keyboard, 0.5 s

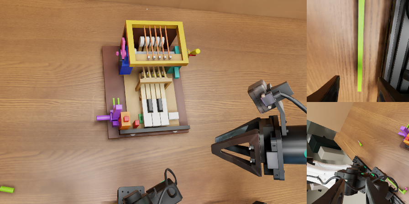R 211 411 57, -81 59 4, 52 68 51, 27. L 111 792 -63, 2 100 1, 4 1 -100, 45. Camera 860, 22 93 28, 97 -23 0

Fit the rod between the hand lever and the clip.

R> d22 r30 s38 i4 q4 j7 x1 L> r1 s1
